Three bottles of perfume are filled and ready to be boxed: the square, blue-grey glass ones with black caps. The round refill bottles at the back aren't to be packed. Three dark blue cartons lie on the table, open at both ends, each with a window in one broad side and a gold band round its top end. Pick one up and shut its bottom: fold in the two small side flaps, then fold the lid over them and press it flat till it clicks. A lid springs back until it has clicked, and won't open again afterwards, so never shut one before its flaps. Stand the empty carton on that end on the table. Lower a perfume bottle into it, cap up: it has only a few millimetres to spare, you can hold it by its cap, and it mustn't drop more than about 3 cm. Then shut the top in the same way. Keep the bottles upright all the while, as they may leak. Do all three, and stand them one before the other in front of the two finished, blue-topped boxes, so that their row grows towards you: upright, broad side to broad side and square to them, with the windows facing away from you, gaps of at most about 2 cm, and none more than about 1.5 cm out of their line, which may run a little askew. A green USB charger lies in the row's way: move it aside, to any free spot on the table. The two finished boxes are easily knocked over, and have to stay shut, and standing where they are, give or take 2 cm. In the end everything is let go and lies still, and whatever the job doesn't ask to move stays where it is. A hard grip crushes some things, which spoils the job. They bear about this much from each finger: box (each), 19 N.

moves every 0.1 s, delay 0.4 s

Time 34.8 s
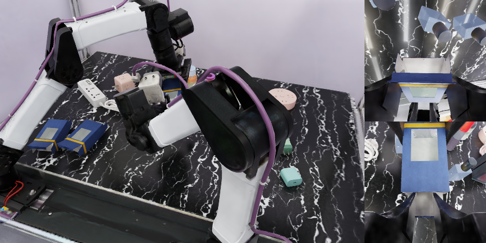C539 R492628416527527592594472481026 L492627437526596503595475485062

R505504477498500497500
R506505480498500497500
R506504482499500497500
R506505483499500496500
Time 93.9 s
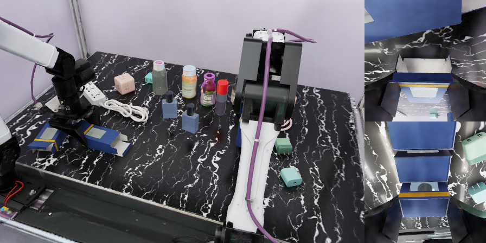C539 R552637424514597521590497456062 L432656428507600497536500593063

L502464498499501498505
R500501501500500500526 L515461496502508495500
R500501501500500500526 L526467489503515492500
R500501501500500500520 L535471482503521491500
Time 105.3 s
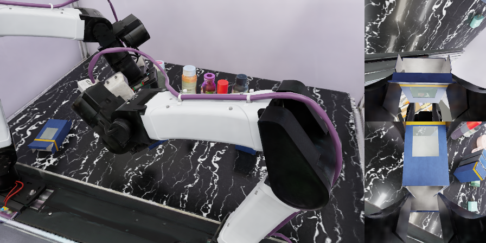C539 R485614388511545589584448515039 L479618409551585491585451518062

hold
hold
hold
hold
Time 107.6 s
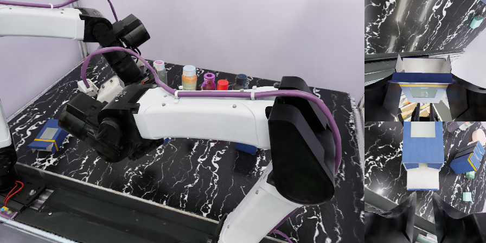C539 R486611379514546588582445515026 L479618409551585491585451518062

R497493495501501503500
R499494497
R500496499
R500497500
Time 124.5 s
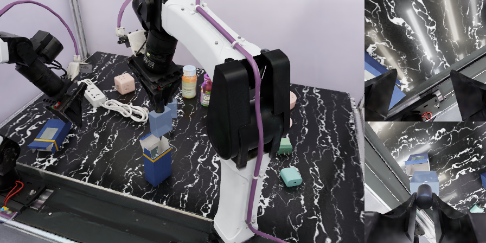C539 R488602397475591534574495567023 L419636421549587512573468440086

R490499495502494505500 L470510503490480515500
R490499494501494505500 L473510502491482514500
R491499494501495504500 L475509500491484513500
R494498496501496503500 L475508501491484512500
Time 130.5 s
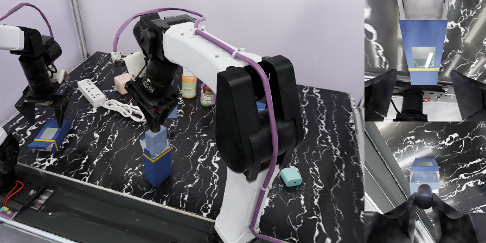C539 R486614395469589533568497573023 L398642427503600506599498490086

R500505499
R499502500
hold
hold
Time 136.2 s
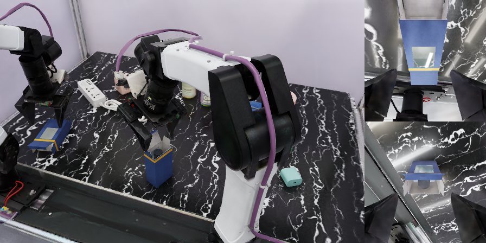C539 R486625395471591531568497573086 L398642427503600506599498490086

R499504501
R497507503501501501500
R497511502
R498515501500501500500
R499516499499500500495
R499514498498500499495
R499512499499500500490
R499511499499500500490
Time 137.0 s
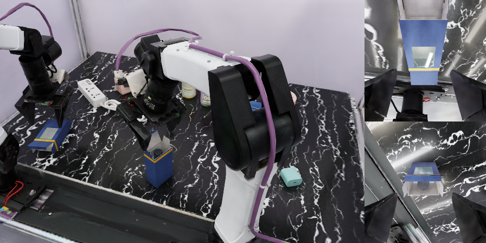C539 R486625396471590532568496573086 L398642427503600506599498490086

R499512499499500500490
R499513498498500500490
R499512498498500500490
R499511499499501499490
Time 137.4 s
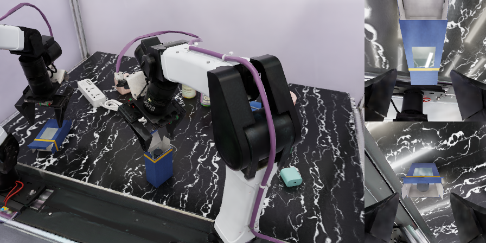C539 R486626397471590533568496573075 L398642427503600506599498490086

R500513499499501499490
R501515498498501499490
R502518497498500498490
R503521495497500498490
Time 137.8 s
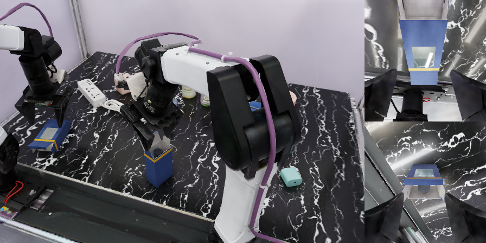C539 R485627397469589533568496573062 L398642427503600506599498490086

R501518497498500498490
R500516499499500499490
R502514497499500499490
R503513495499500499490
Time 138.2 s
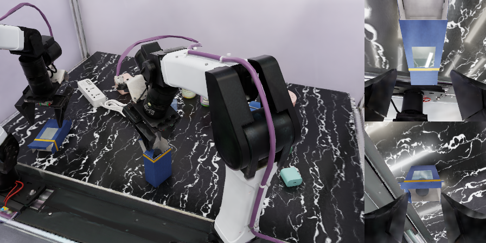C539 R485631396470590532569497573048 L398642427503600506599498490086

R503511494498500499492
R503510493
R504497487494500498500
R506484482491499497500
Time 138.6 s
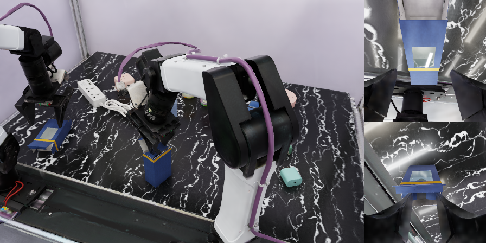C539 R486633397471590534569495572034 L398642427503600506599498490086

R503468488494499499500
R497453497498499501500
R495462502
R497477498
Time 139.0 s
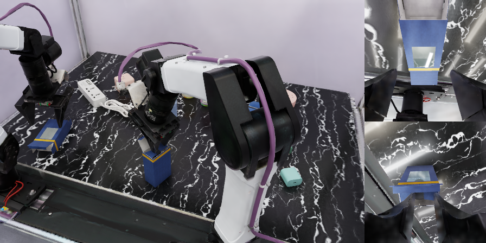C539 R486633396472590533569495572030 L398642427503600506599498490086

R500494492496499500500
R501499492496499500500
R499498495497499500500
R498497496
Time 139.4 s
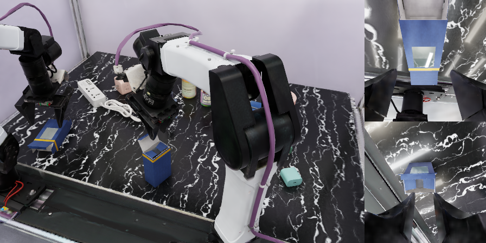C539 R486622398472589535569494572030 L398642427503600506599498490086

R498497497
R497496499
R498497500
R498498500
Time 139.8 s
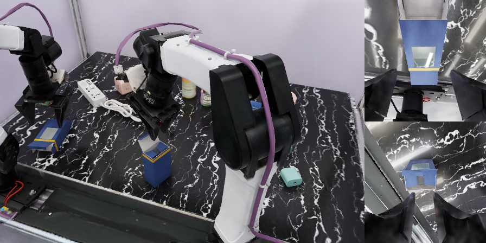C539 R486622396473591532569495572030 L398642427503600506599498490086

hold
hold
hold
hold
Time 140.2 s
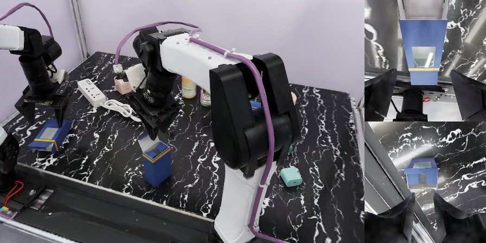C539 R486621396472591531569496572030 L398642427503600506599498490086

hold
R488500510
R477499520
R476500520
R475501523501501501500
R476500524503501501500
R476497526504501502500
R482507521505501503500
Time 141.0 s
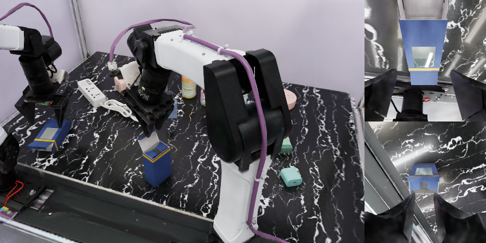C539 R480621400470591530567497574030 L398642427503600506599498490086

R489516514505501503500
R498515507507501506500
R503514500509501509500
R508501494513501514500
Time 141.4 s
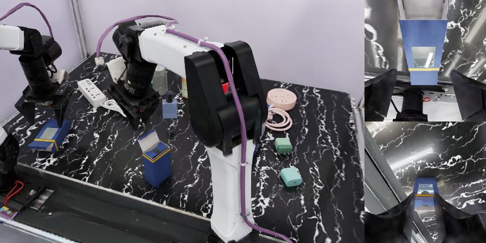C539 R472621406469590530566497575030 L398642427503600506599498490086

R510482495519501520500
R509471499524501524500
R509472503525501526500
R511484500523501523500
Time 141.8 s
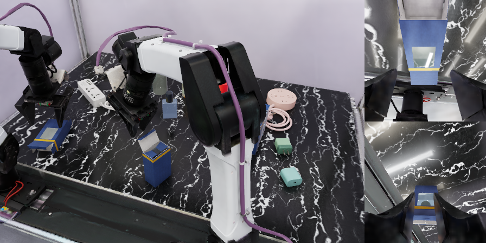C539 R473630404466589531565498576030 L398642427503600506599498490086

R513495497520501521500
R516506493515501516500
R518512491511502511500
R517517491504502503500
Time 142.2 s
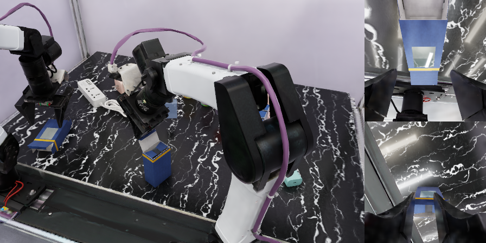C539 R476624400451574546566497575030 L398642427503600506599498490086

R517522491498503497500
R512519495492502490500
R511521496487502485500
R510522498483502480500
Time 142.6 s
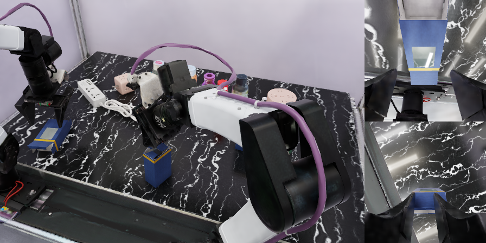C539 R483627395443561554568498573030 L398642427503600506599498490086

R509517500483502477500
R506517501484501478500
R503517503485500479500
R506516499489500484500
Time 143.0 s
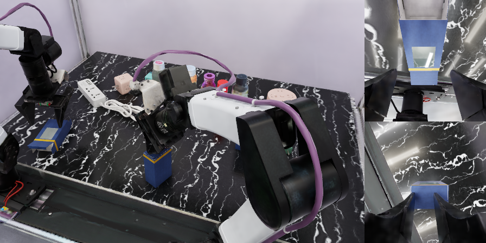C539 R483631395448571548568500573030 L398642427503600506599498490086

R511516494492500488500
R517515489495501491500
R517514489495502492500
R524513481491502489500
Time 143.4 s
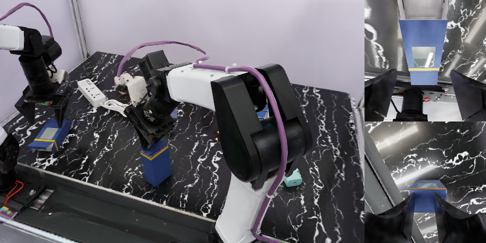C539 R479631399458582538567499574029 L398642427503600506599498490086

R530512473488503486500
R528510475489502487500
R522501480486502484500
R516492486483501481500
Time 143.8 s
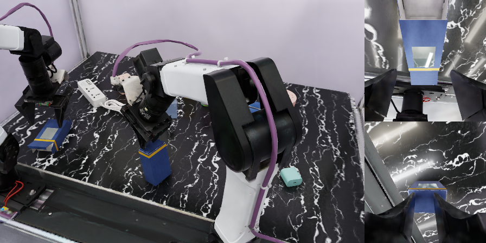C539 R479632399460584537567498575029 L398642427503600506599498490086

R509485495484500481540
R502481502488499484540
R504486499492500489540
R507492496495500493519
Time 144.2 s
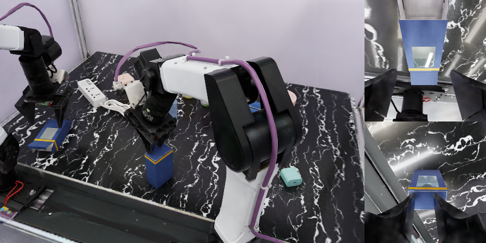C539 R484631394472592528568499574029 L398642427503600506599498490086

R508498494497501495514
R507499496499501497505
R504499499
R502499501
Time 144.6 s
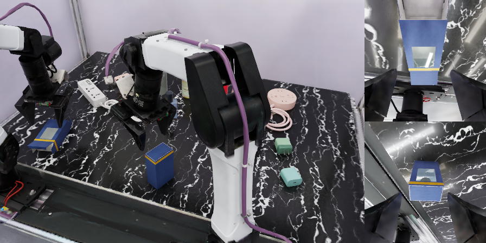C539 R483627397482596519566498575077 L398642427503600506599498490086

R501499502
hold
hold
hold
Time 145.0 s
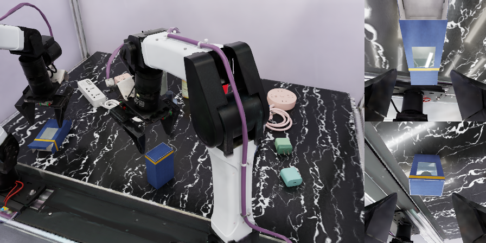C539 R484627395485598516566498575086 L398642427503600506599498490086

hold
R500512502502502501500 L501514505502500499500
R500526503504503502500 L502528509504500499500
R500526503503503502500 L502528509504500499500
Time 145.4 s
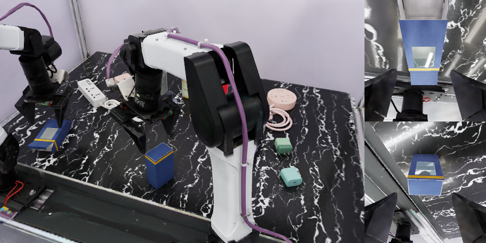C539 R485627395486598517567497575086 L398642427503600506599498490086

R503526500502504502500 L501528507502500500500
R502521501503504502500 L501527507
R504522498502504502500 L500526503500500500500
R506520496501503501500 L499524499498500500500
R503510500502502501495 L500514502499500500495
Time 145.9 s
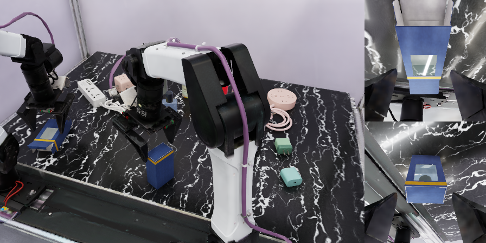C539 R486634394486598516567497574086 L398648426503600508599498490086

R501503502502502502495 L500508503500500500495
R500499503503502502490 L500505503500500500490
R502499502502502502490 L499504502500500500490
R501499501502502501490 L499504501499500500490
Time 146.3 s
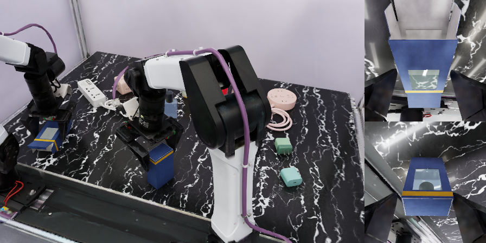C539 R487641392487598515568497573085 L398655426503600506599498490085

R502500500501502501490 L499504500499500500490
R502500499501501501490 L499504499499500501490
R502501499500501501490 L499503499499500501490
R501501500500501500491 L499501500500500500490
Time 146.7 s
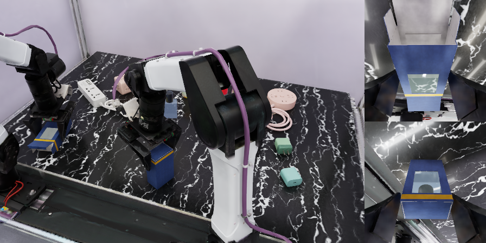C539 R486641393486598517568497573072 L398655427503600507599498490073

R501501501499501500494 L499500500500500500493
R501501501499501500495 L499500500500500500495
R501501501500500500495 L499500500500500500495
R500501500500500500505 L500500500500500500505
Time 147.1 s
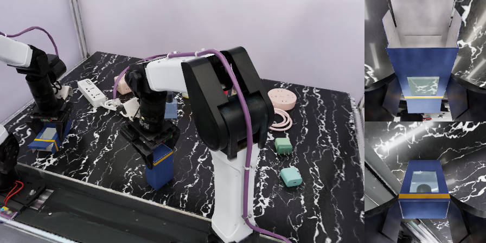C539 R486640393486597518569496572062 L398656426503600506599498490062

hold
hold
hold
hold
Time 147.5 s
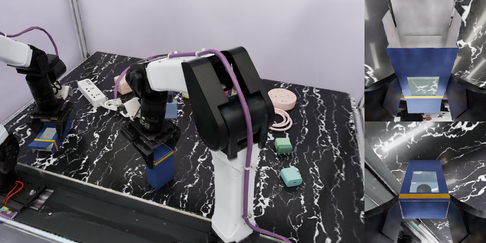C539 R487640393486597518570497572062 L398656426503600506599498490062

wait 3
R500488500499501500500 L499483501500502500500
R500476500499502500500 L499465501500505500500
R513476503500510500500 L499467502500513500500
R526478507500517500500 L499473503502519499500
R539484508500524500500 L498487499501524500500
R545487508500527500500 L498494496499526500500
R545490507500527499500 L500495498499527500500
R544493504499526499500 L501496498499528499500
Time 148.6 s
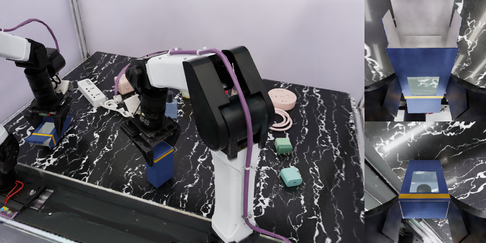C539 R489638394487597518574497568062 L397650428503600508598498482062

R544495503499526499500 L501497498499529499500
R544496503498526499500 L502498498499530499500
R544495504499527498500 L502499497499530499500
R543495505499527498500 L503500497499530499500
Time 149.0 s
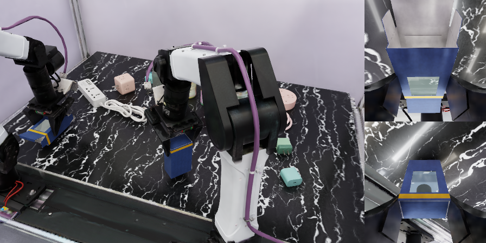C539 R502635398491597523589497545062 L395650429504600506592498460062

R543495507499527498500 L503501496499530499500
R543495508499527499500 L503501496499530499500
R543495511499527499500 L504501497499530499500
R542496514499527499500 L504501498499531499500
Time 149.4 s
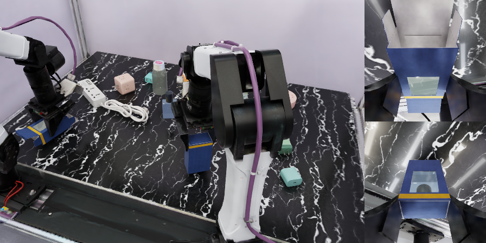C539 R516635400498597523598498519062 L393650430506600505579498438062

R541496518499526499500 L505501498499528499500
R540496519499526499500 L504501496499525499500
R535497519499523499500 L505501496499517499500
R531497518499521498500 L505500496499511498500
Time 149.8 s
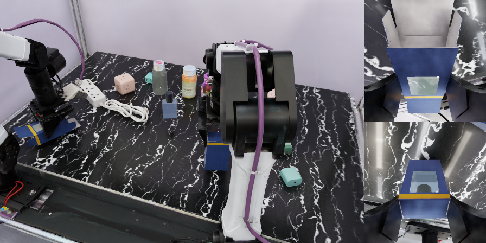C539 R529635402504597523600498491062 L393651431507600502560498420062

R522498516499516498500 L506504499500507498500
R517498513499512498500 L507508502501504497500
R511497509499507499500 L506513499500503498500
R507496505499504499500 L505515496499502498500
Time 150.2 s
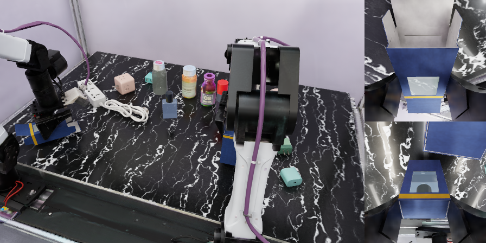C539 R540636408509597521594498467062 L392651432506600500545497411062

R506495503499503499500 L505510496
R505494503 L505504498
R505494503 L506501500500502498525
R505495503 L506501500500502498525
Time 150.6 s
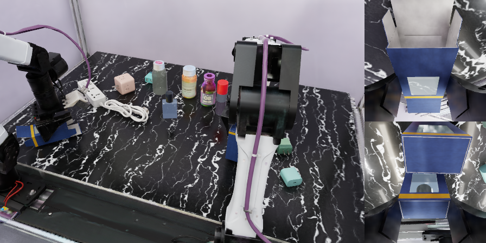C539 R543637410511597520591498459062 L392655432507600500543497410062

R504496502 L506501499499502498520
R503498499 L505500497
R501500498 L505500497
L504499498
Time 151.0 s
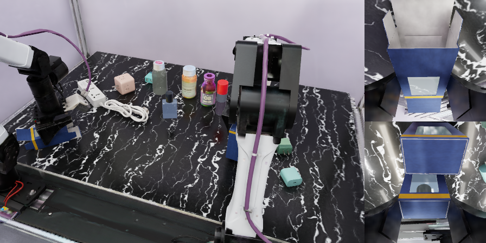C539 R543636411512597520591498458062 L392656432507600500543497410085

L502499498
L496486492497499502500
L491473485494498505500
L490470485494498505500
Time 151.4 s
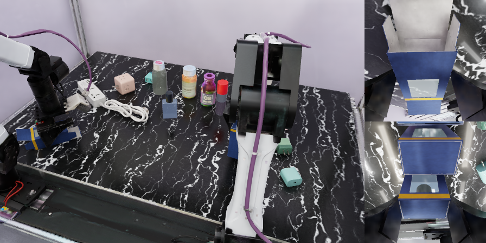C539 R544635411513597518590496457062 L393656432508600500542496409086

L497461499499499506500
L501460508501500507500
L503464511502500507500
L499475507501476506500
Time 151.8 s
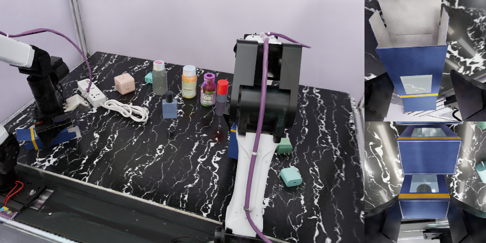C539 R544636411513598518590496457062 L393653429507600494541492409086

L494488500498452506500
L492494497497432505500
L493495500499422504500
L494494502501417504500
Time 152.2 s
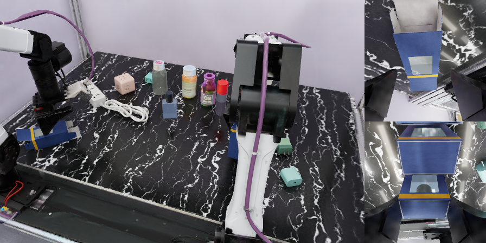C539 R544636411513598518590496457062 L396643432505600497541495409086

L496493503501415504500
L497494505501415504500
L497494506501414504500
L497494506501414504500
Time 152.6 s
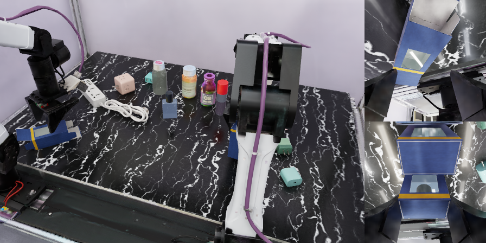C539 R544636411513598518590496457062 L396643428504600495586494450086

L497494505501413504500
L496495503501413504500
L495496500500413504500
L495497500499413503500
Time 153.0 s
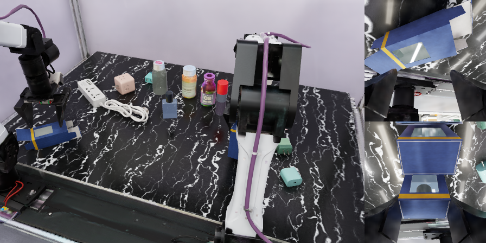C539 R544636411513598518590496457062 L399642427505600497597496525086

L494498501499413503500
L493498501498412503500
L492499501498412503500
L483499499498434501500
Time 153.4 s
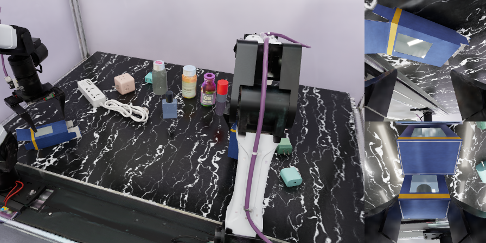C539 R544636411513597518590496457062 L403641428504600500552498586086

L476500496499457500500
L472500494499476499500
L475501493500486499500
L481500492500493499500
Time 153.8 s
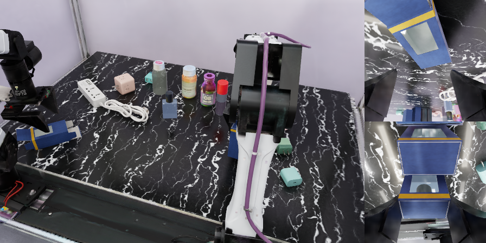C539 R544636411513597519590496457062 L405641431503600502480499598086

L485500491500498499500
L486500493
L487500492500500499500
L487501492
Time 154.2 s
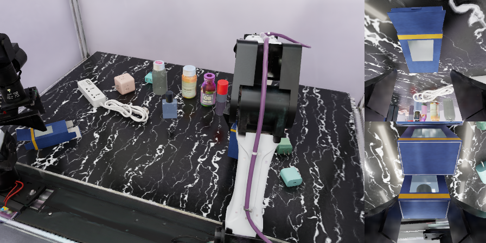C539 R544636411513597519590496457062 L398641431504600503460499592086

L488500492
L491500493
L494500493
L495500494
